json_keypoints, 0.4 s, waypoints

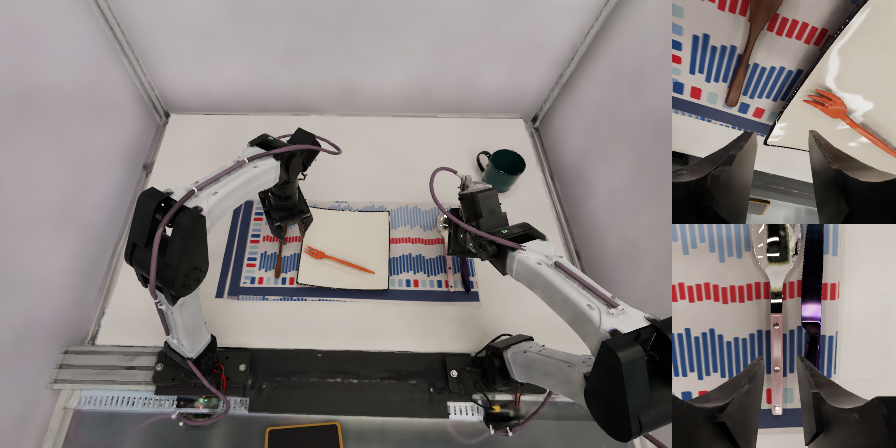R 267 -247 82, 59 -3 -81, -2 -100 3, 25. L 281 132 92, 2 7 -100, 39 -92 -6, 37. Camera -124 16 842, 50 2 -87, 2 -100 -1
{"right": {"points": [196.7, -242.9, 179.0, 267.7, -224.7, 81.4, 266.7, -269.4, 82.6]}, "left": {"points": [279.3, 123.3, 211.6, 292.6, 105.3, 90.3, 270.2, 157.8, 93.5]}}

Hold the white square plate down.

{"right": {"points": [263.5, -292.6, 264.0, 334.7, -263.2, 167.8, 335.3, -319.4, 167.6]}, "left": {"points": [260.8, 45.2, 220.1, 291.0, 41.5, 100.5, 239.2, 66.6, 100.5]}}
